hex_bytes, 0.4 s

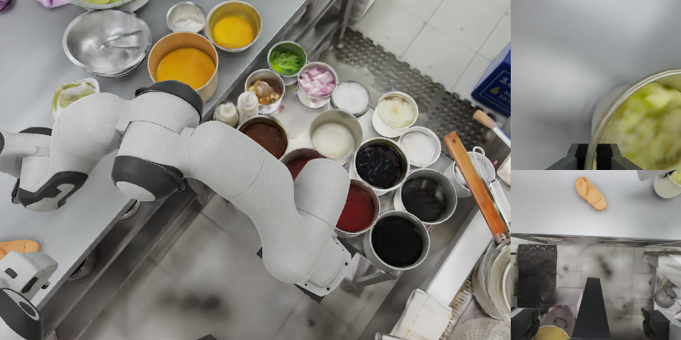R -441 949 20, 1 100 1, 59 -1 81, 78. L -547 1213 363, 3 100 9, 32 -9 94, 3. Camera 1306, 0 96 29, 100 0 0

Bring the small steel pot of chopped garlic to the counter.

8008008008008008000007FE7FB80B800800800FFF
